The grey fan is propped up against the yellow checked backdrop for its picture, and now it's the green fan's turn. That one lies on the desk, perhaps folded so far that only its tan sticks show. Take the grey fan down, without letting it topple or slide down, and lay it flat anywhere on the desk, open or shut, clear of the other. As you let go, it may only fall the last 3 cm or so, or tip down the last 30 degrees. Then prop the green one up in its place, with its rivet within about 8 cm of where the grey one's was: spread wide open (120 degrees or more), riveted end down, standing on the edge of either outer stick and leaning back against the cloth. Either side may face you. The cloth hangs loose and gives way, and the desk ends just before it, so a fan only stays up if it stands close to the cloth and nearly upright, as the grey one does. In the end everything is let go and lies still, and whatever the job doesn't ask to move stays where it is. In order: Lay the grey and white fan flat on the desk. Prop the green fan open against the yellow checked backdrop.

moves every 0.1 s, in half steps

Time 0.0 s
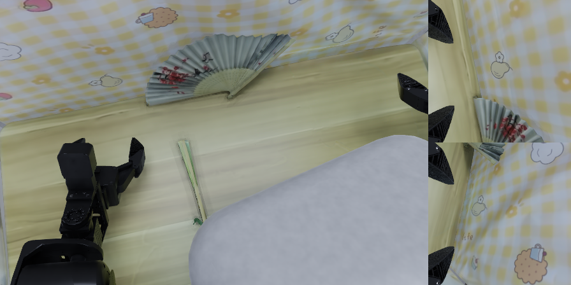C577 R584671329465560572590501543093e593661211 L444706305497560580600503502093e453654171

L505500509500516500460
L510502519498530500460
L503500525498534504460
L505500527500536502467e409490534
L505500525500536502481e411486538
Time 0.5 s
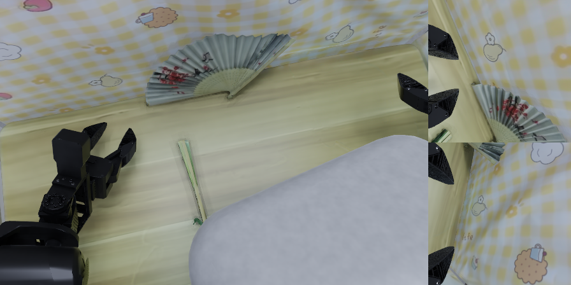C577 R584671329465560572590501543093e593661211 L448707309520561577597502474043e437653177

L501502524498536504490
L507502525498536502500
L507502525500536502500
L507504523498536502500
L509504523498536502500
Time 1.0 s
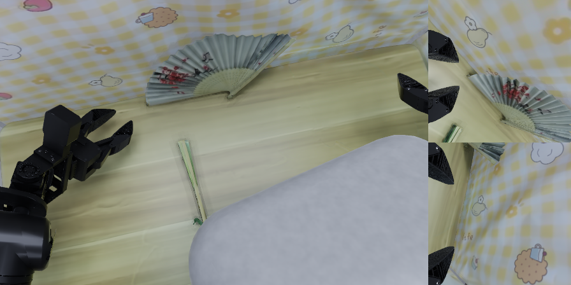C577 R584671329465560572590501543093e593661211 L450707315543562565583502444036e420649190

L509500525500534502500
L507504525498534502500
L507504525498536502500
L505502525500536502500
L505504523498532502500
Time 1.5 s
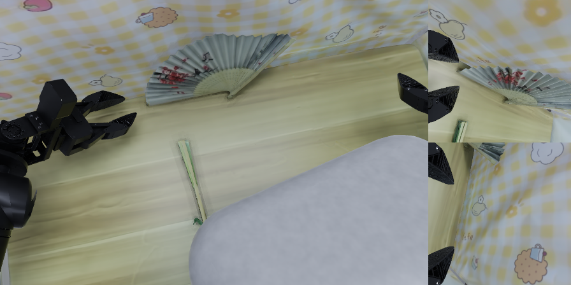C577 R584671329465560572590501543093e593661211 L453707320562563547560501420036e411646205

L504504521498526502500
L504502519500522502500
L504502515500520502500
L506502515498520500500
L506502517498522500500
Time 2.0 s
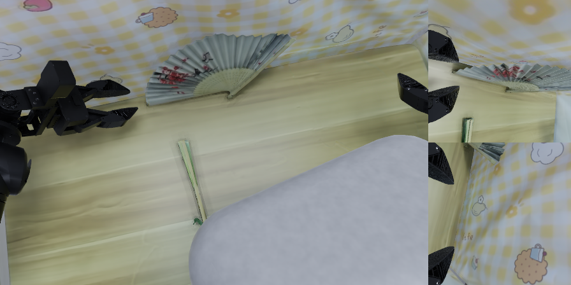C577 R584671329465560572590501543093e593661211 L455708323570564532542500409036e410645217

L504502515500516502500
L503500508500506500500
hold
hold
hold
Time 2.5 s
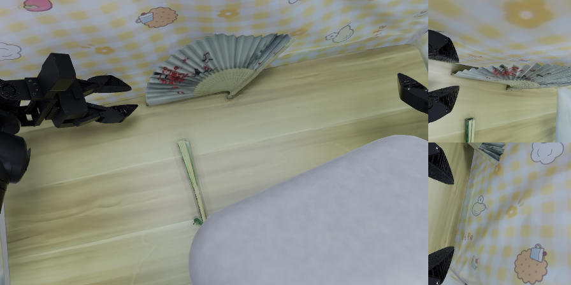C577 R584671329465560572590501543093e593661211 L455708325571564529538500407036e411645222

hold
hold
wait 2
L523516511
L546532520
L545530515
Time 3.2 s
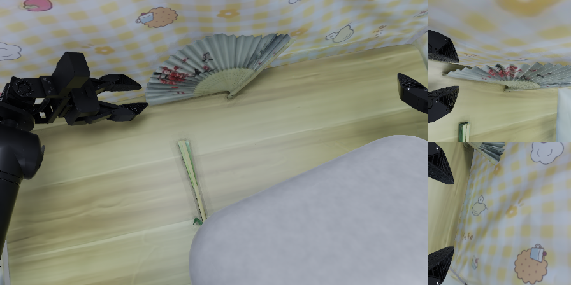C577 R584671329465560572590501543093e593661211 L460711327571564529538500407036e414647224

L537528514
L534532518
L533526510502502502464
L522520505500502502464
L508508499500502500474
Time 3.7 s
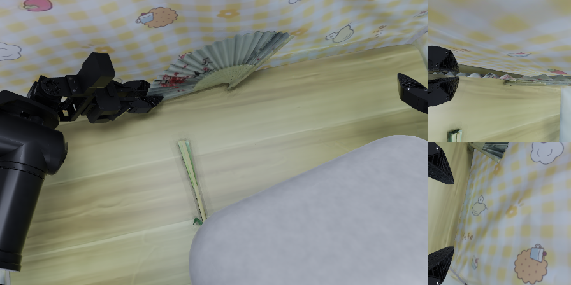C577 R584671329465560572590501543093e593661211 L468717329572564528536500407005e419650228

L503502492500504500494
L499500488500506500500
L500500486
L495484477
L492466467500502502498
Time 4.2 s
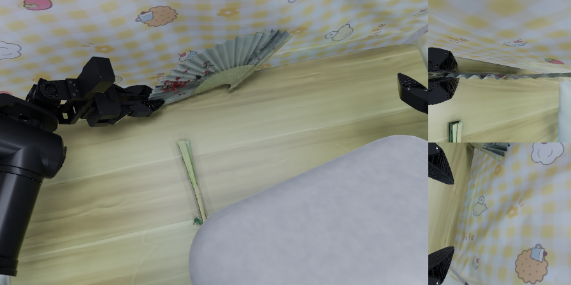C577 R584671329465560572590501543093e593661211 L469715325573564525533500406003e417649226

L486450462
L487442456
L489466473
L493490491
L496500498
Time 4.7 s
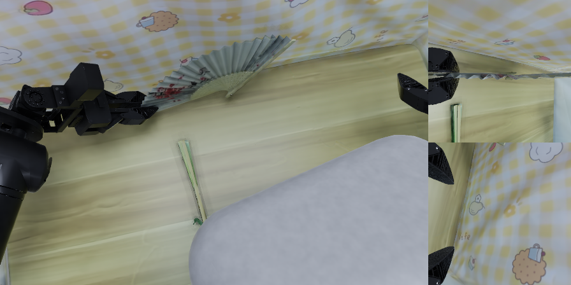C577 R584671329465560572590501543093e593661211 L467707319572564525532500405003e412646219

hold
hold
hold
hold
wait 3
R489504495501490490460 L482488480507492511498
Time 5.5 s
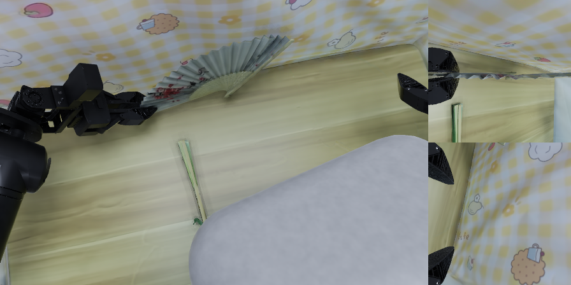C577 R584671329465560572590501543093e593661211 L467707319572564525532500405003e411646218

R477508489500478480460 L465474460514486522498
R481510488500482484460 L472478460512492518498
R479510487500482484460 L474480461512490518498
R476512485500478480471e557474491 L463476455515484524498
R479508489500482484482e549476494 L474480461510492517498
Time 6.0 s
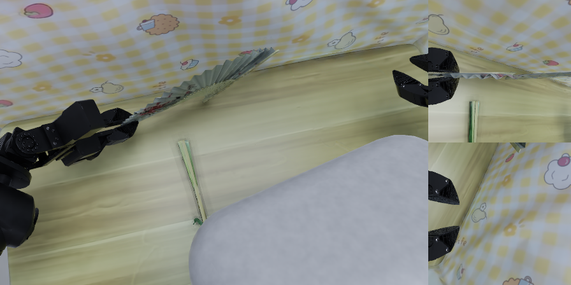C577 R579673327463564567581486557034e603656209 L458701310555572542543519412003e404638200

R479510487498480484493 L473482458510490517498
R473510487501474478500 L459480455517484526498
R479508487502482484500 L476486461510492517498
R480512485500482484500 L477488459508490517498
R476512485501476478500 L457484455515482526498
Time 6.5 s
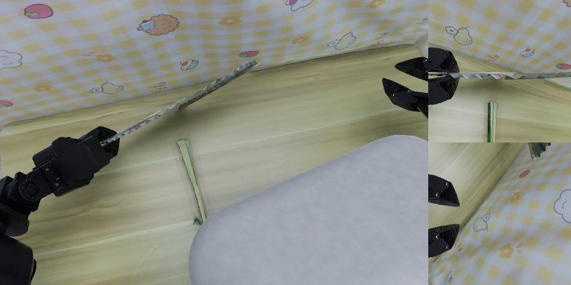C577 R575675325463570561567474570027e613651209 L449696301537575555547536420003e402629186

R479508489500482486500 L481490459510490515498
R479508487500482486500 L479494459510490515498
R473510487501476478500 L459488455517484524498
R479508489500482484500 L479496459508490515498
R477508489500482484500 L477500457506490515498
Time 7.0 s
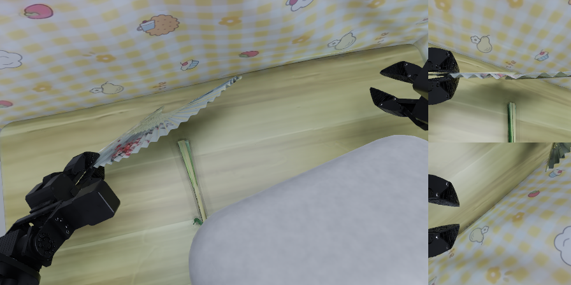C577 R569678322464576555548465580027e623645214 L442694291517573566548553430003e406622171

R475510487501476478500 L459492455517484526498
R479506489502482486500e518488522 L479502459508488515498
R479506489502482486500e515488526 L483510454507488513498
R473510487501476478500 L461500451515484524498
R468512484501470474500 L464514433513482524498
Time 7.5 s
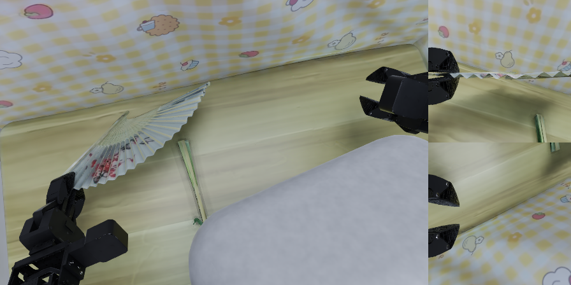C577 R564680319469581549526457587027e631639223 L432692282493563577543572445003e412615159

R466510484501470476500 L464516433515482524498e552488450
R479506489500482486500 L479516455507488513498e540498467
R479504491500482486500 L479520455505488513498
R475508489501476478500e501490557 L463510453515484526498
R481506494502482484500e496500536 L479520457506488515498
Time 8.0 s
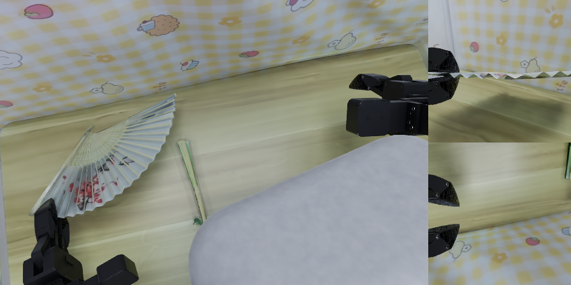C577 R558682316475586544498454589027e635633239 L422694269470549582533586461003e423614150

R477510491502482486500 L482528462507488513498
R477510489500478480500 L465524458516486522498
R481508490500482486500 L476530461508488515498
R479508493501482488500 L480534467508490515498
R475512491500478484500 L472536464514488520498
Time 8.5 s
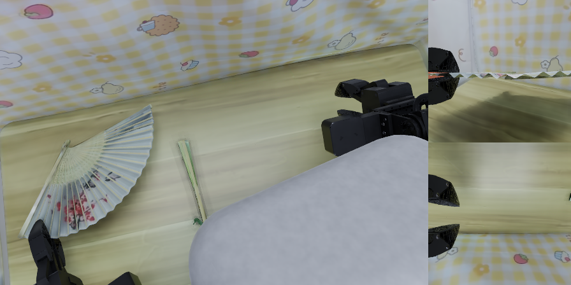C577 R553684313480589540476456587027e633634246 L414699260454533582521594474003e432620147

R473512491499480488500 L474544461510488517498
R465512490499476488500 L477542469508490515498
R456518483498470486500 L479544473510490515498
R446522481497466488500 L490544485505494507498
R444524481497464488500 L500538496
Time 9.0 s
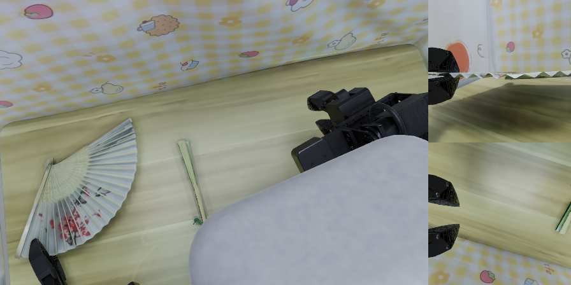C577 R542689309481592533449462577027e627638253 L409710252445522580513597481003e440628149

R444524481495464487500 L502524502498500498540
R442524481495466489500 L504524502493500495540
R442524483495466489500 L504520502483500488535
R442526481495464489500 L504512502478500483516
R442524481495464489500 L504504498474500481505
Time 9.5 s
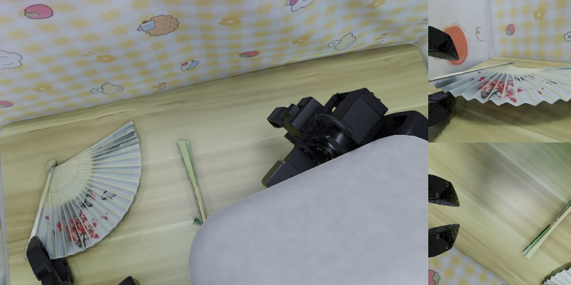C577 R527695303481596523423472557027e618643261 L409716252447539575522592468044e437627149

R442524481495464489500 L504504496470500478500
R442524481495464489500 L504502498470502478500
R444524481495466489500 L504502500470502478500
R442524483495466489500e445496554 L504502498472502481500
R442524483495464487500e443490558 L506500499474502481500
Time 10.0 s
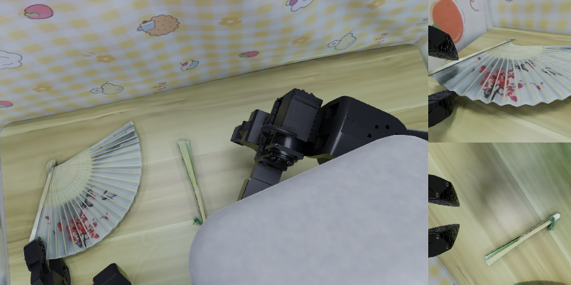C577 R512702297485598512406482530027e605645271 L411718250459569560539573444044e426620151

R441522485497462488500 L514500486481500488500
R442524481497464490500 L521494476491500493500
R444524481495464489500 L528490465491504493500
R444524481495464487500e426480548 L526476465491508495500
R451520488497470490500e432474544 L517456478494516497500
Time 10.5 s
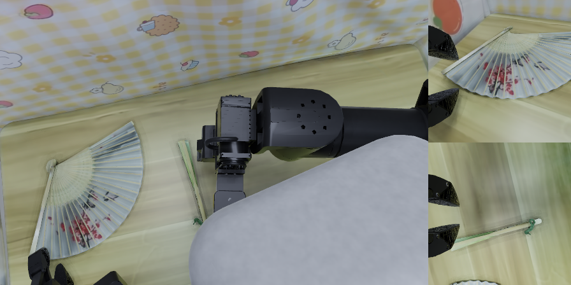C577 R497708292492600504400492498027e588642282 L416714244466577554541564435044e422611150

R461516491499476492500 L510448485496518498500
R470514494499482494500 L503450490496514500500
R477510493498484496500 L503460492496512500500
R478510495498486496500e467476524 L502480496498508500500
R479510493498488496500e467472526 L498496496
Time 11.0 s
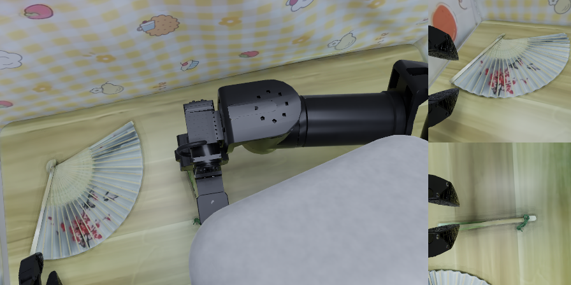C577 R489711289496600501402496483027e577639287 L417705242472578556535562430044e417597149

R484506498501488494500
R488506497500490496500 Le511502491
R490506499500494498500 Le513502491
R490506499498494498500
R490504497498494498500e480478516
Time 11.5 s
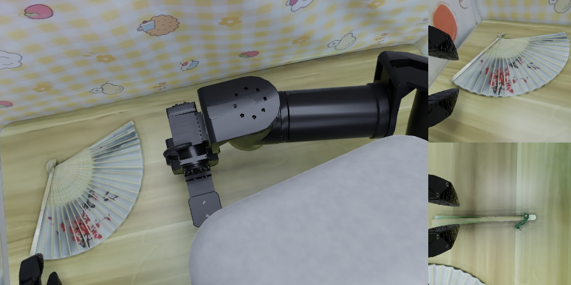C577 R486713288499600500403499475027e572636290 L417706242472578555535562430044e419597149

R490502497500494498500e482476516
R494502501502494496500
R494504499
hold
Le511502493
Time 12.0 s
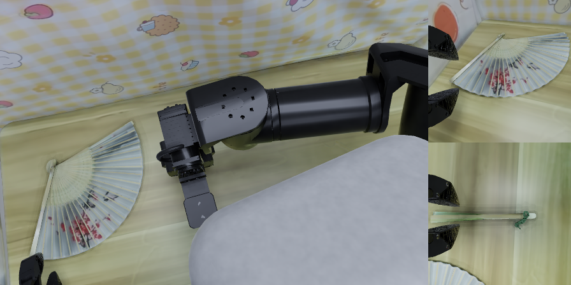C577 R485713288500600500404500473027e569633291 L417705242472578556535562430044e419597148

Le509502493
hold
hold
hold
R498512496
R499522494
